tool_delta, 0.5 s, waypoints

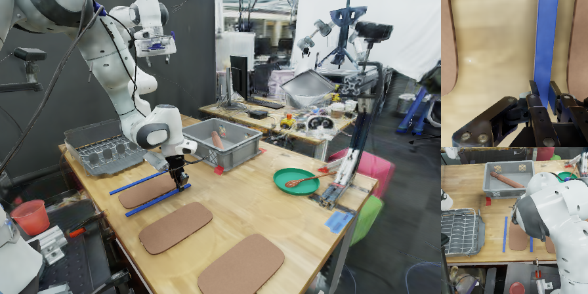R -190 526 733, 1 100 1, -64 0 77, 18. Camera 546, -2 43 90, 100 5 0

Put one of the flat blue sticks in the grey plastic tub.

R400538356492484540482
